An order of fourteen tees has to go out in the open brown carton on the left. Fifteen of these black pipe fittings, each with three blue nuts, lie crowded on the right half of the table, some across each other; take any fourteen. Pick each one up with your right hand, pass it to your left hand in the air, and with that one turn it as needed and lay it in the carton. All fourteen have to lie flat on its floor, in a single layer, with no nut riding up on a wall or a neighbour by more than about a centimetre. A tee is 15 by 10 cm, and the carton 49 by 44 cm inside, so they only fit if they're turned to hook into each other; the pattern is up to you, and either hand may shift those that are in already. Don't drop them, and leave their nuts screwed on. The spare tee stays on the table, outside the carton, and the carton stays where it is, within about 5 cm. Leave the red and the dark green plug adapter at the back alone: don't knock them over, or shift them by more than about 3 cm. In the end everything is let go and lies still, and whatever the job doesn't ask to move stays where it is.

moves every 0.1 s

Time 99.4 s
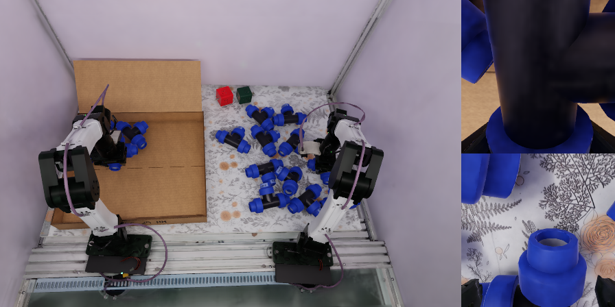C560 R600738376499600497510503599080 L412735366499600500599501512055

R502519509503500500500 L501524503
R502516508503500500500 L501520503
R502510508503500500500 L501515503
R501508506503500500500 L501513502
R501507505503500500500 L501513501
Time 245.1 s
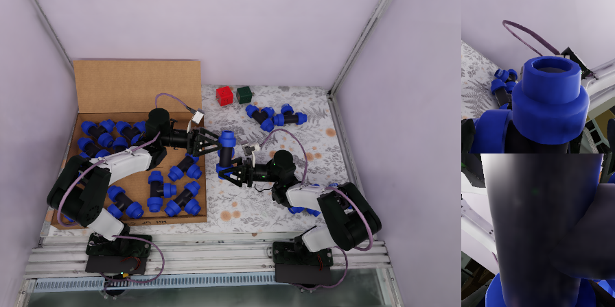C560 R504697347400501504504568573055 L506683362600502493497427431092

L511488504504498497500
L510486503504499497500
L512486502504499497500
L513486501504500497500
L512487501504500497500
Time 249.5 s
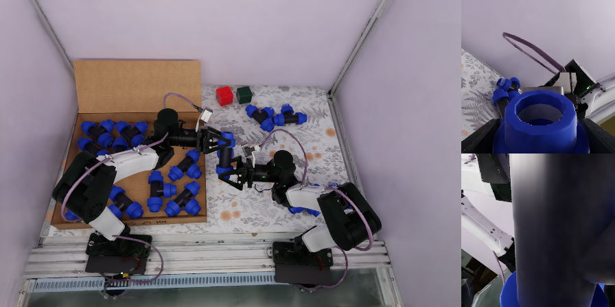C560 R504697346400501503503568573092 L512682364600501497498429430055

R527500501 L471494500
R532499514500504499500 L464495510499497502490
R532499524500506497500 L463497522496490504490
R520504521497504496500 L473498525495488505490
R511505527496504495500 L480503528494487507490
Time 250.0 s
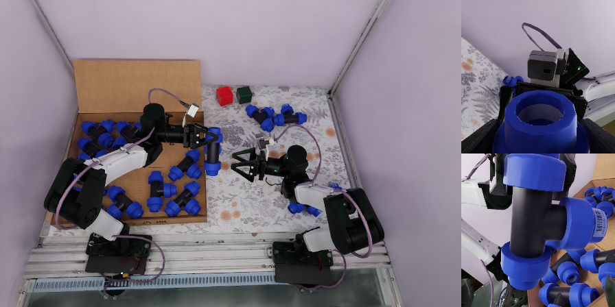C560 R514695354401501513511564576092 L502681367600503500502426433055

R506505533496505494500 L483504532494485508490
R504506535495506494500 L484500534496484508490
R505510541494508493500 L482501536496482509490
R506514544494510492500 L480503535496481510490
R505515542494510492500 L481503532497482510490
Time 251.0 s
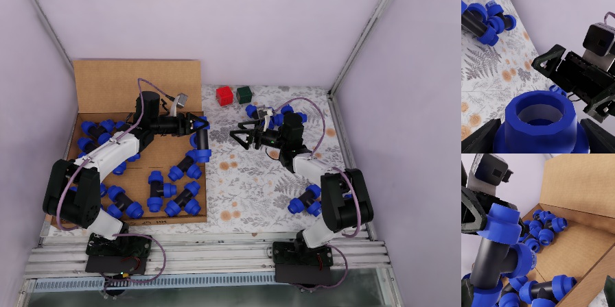C560 R516694385408515535537556574092 L491690384591530528539418458055

R509521541494511487500 L475508522497486513490
R511524542493511486500 L472512520497486515490
R513527542493511484500 L470514518496486516490
R512527538493510485500 L471513516497488515490
R514529538493510483500 L468516514495488517490
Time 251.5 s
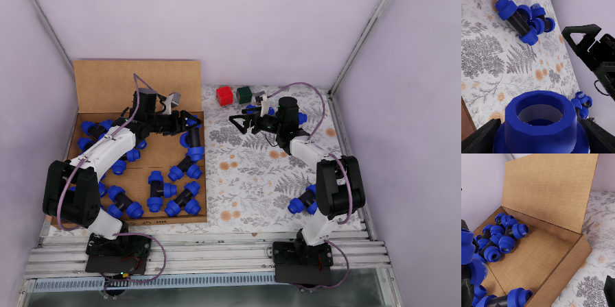C560 R518697402416528547555547569093 L483695388581546536557423472055

R516531537493510481500 L465519512494488518490
R514528530493508484500 L470516510495490516490
R517530530493508482500 L466520508494490518490
R519533529492508480500 L462524505492490521490
R521535532492507476500 L456527502490490524490
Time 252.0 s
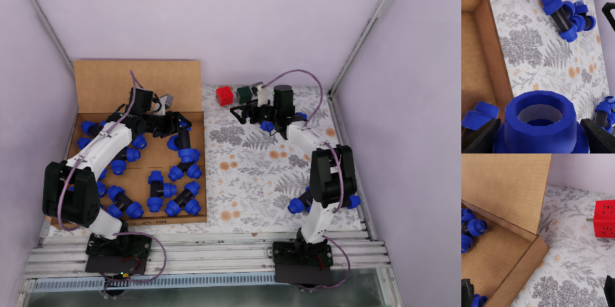C560 R522702416429544555570534564093 L473701388567564539572433486055

R523537531492507474500 L452530498488490525490
R526539524491506473500 L450533493486491526490
R527541519490505473500 L449534488484493527490
R528541515489503472500 L448531484484495528490
R528540512488502472500 L448529480483496528490
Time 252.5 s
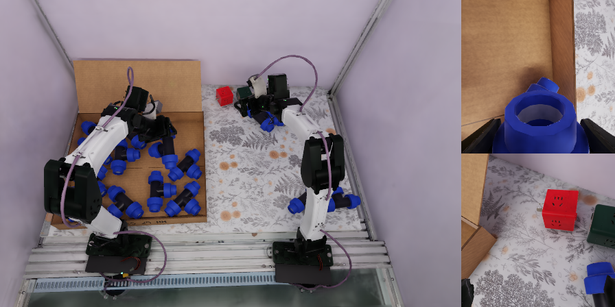C560 R527708427447562558579513559093 L460709385546582533587451501055

R523534504489501480500 L460522484488498521490
R523533500488501480500 L459521481487499521490
R524534498488500479500 L458520479485500521490
R519526500490500484500 L464516483487500518490
R520528498490500483500 L463516481486500519490
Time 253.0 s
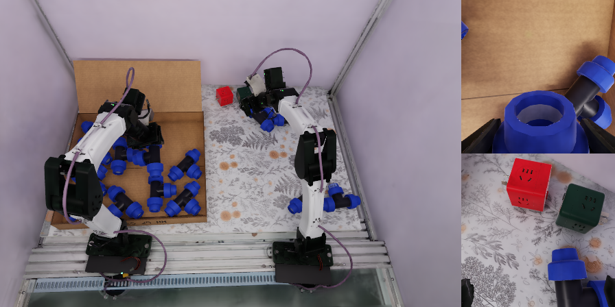C560 R534716433465576554580494559093 L448716378525595520596472509055

R520529495489499484500 L464515480487501518490
R519527497489499484500 L464514479486502518490
R517527497490499486500 L466515481487502516490
R516527494490500488500 L470514483488502514490
R514526492490500490500 L474513485490502512490
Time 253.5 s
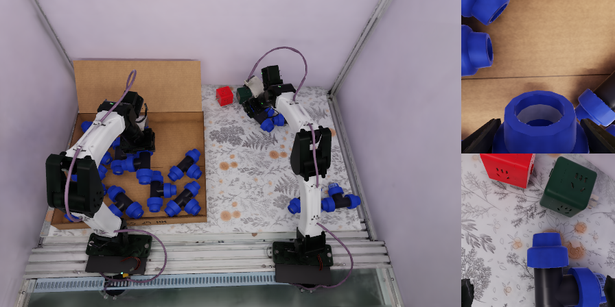C560 R539721434478584550577483562093 L440719373512599510599487510055

R512522493491500492500 L477512486490502511490
R509519495492500494500 L479513486490502510490
R508518494492500495500 L480514485490502510490
R508518494492501495500 L481514485490502509490
R508518494492501496500 L481514484490501509490
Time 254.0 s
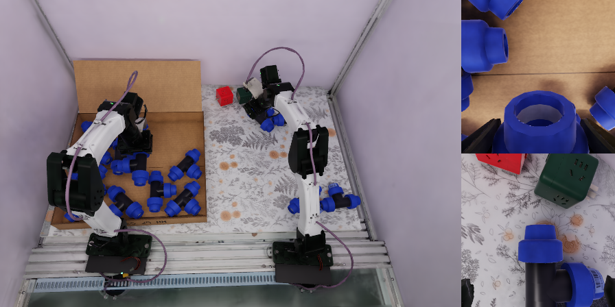C560 R541724435483586548574479563093 L437720372507600507599493509055

R507518493493501496500 L481514484490501508490
R505516493493501498500 L483513485490501507490
R505514492493501499500 L485512486491501506490
R503514492493502500500 L487511486491501506490
R503513492494502500500 L488510487492501506490
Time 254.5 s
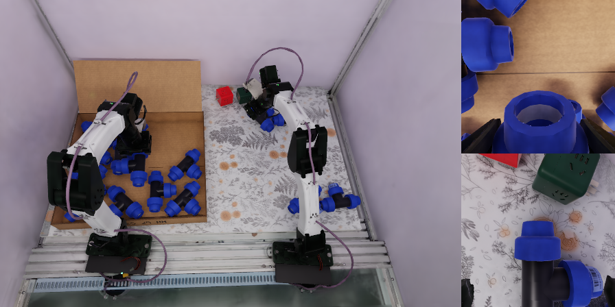C560 R542725435485587547573478564093 L436721372505600506599495509055

R503512493494502500500 L488510487492501506490
R503511493495502500500 L489509488492501505490
R502509495495502500500 L492506491494500503490
R502505497497502501500 L495503494497500502490
L499500497
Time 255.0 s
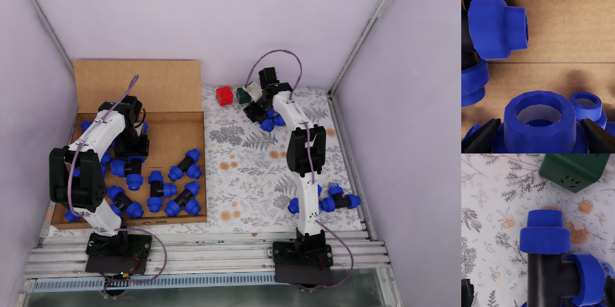C560 R542728433487590542574481565093 L432724368500600498600500509055

hold
R499497500 L501498501
R499497500 L502498502
R500497501 L502498502
R500497501 L502498502
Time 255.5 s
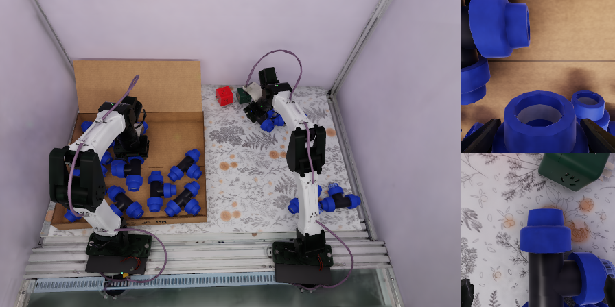C560 R542729433487590542575481564093 L432724368500600497600500508055

R500497501 L502498501
R499498500 L501498501
R499498500 L501498501
R499498500 L501498501
R500497504501499500472 L501504502502501499490
R500495507501499500472 L501510503
R498502510501499500481 L501517503
R497513512 L501521503502502499490
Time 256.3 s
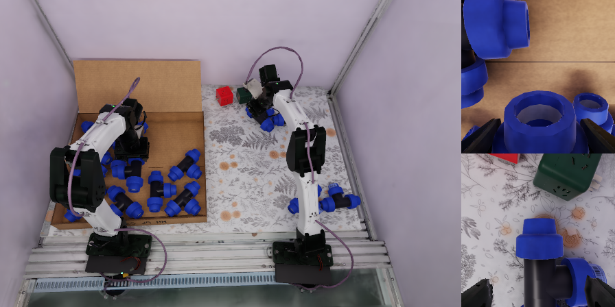C560 R542726435486588544575480563066 L432726368500600497600500508055

R497528510 L501523504502502499490
R497537510497498499500 L501524505502502499490
R496535513 L501524506
R495528515 L501526506
R495522517 L501527505
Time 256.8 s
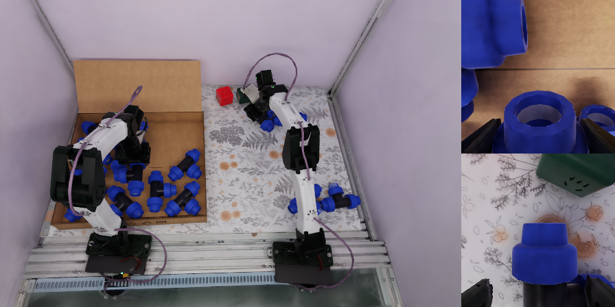C560 R541737438487590541574482564066 L432734367500600498600500507055

R495518516 L501525505
R495517514 L501522505
R496513510 L501516505
R496512508 L501514504
R497511508 L501514502
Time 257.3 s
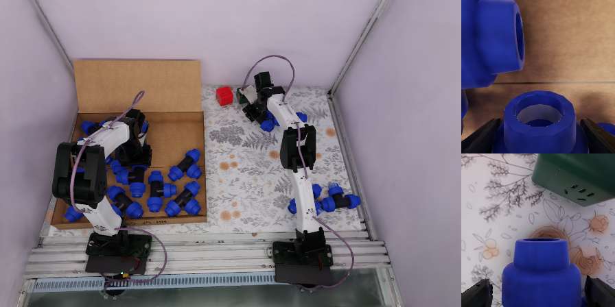C560 R540741441487590542574481564066 L432739368500600499600500507055

R497512509 L501515501
R497514509 L501516500
R497516508 L501516501
R497514507 L501514501
R498510505 L501511501
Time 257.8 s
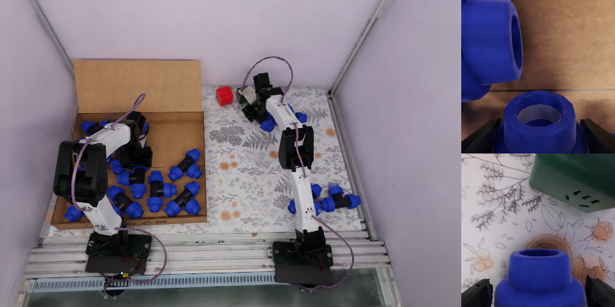C560 R540744443486590542574481564066 L432742368500600499600500507055

R497507504 L501509500
R498506503 L501508500
R498506503 L501508499
R499506503 L500508499
R498505503 L500507499
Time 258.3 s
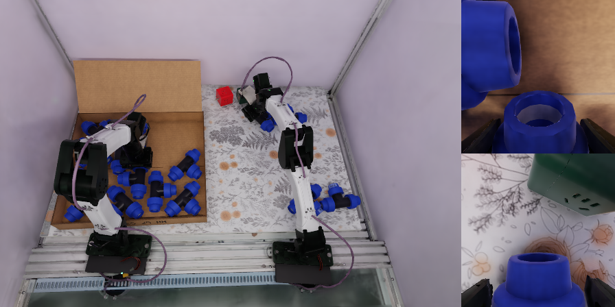C560 R540744443486589543574481564066 L432743368500600499600500507055

R499505502 L500504500
R499503500 L501501500
R500502499
R499501498
hold
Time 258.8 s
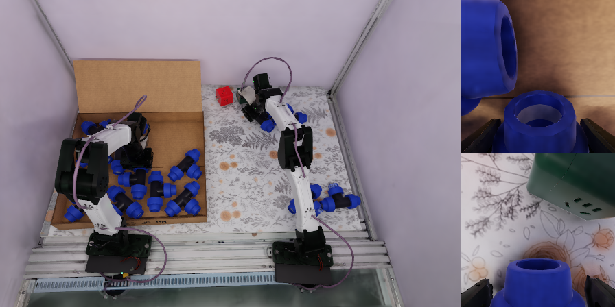C560 R539745444486589543574480565066 L433744368501600499600500506055

hold
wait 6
R501501499499501499475 L499500501501499500514
R501501499499501499475 L499500501501499500508
R501501499499501499483 L499500501501499500507
R502501499499501499486
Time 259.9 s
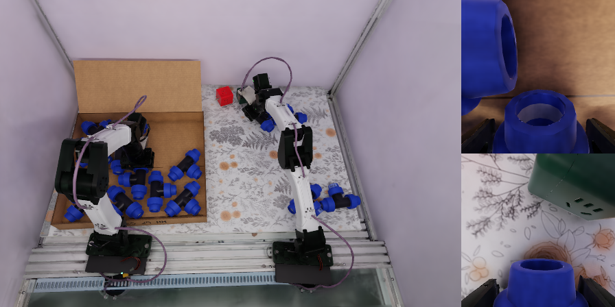C560 R539745444486589543574481565056 L433744368501600498600500506063

R502501499499501499486
R501501500500501499486
hold
R502491498 L500486501
R502481496 L500474501
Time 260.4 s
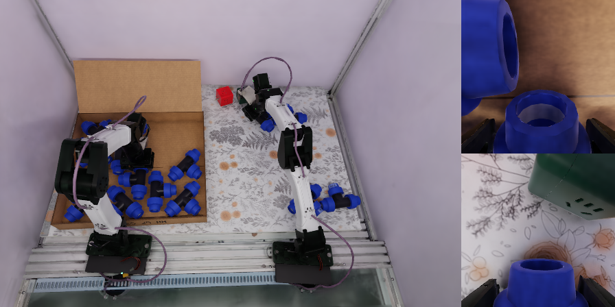C560 R539745444486589543574481565056 L432744368501600498600500507063

R502467493 L501456501
R503453491 L503442504503499499500
R503445489500500501490 L513442506507495496500
R502438490501501501490 L522449504509492493500
R493438487500504508490 L531462502510490490500
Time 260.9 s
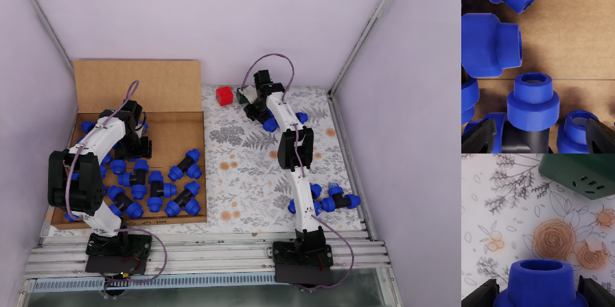C560 R540739439487592536574484566056 L434727371504600508599496511063

R484444483497508514490 L537468505512489488500
R477450481496511521490 L540471508513489485500
R469444483498513526490 L541472511515488484500
R464437487501513529490 L541475510515488482500
R460429490503513531490 L542477508514489481500
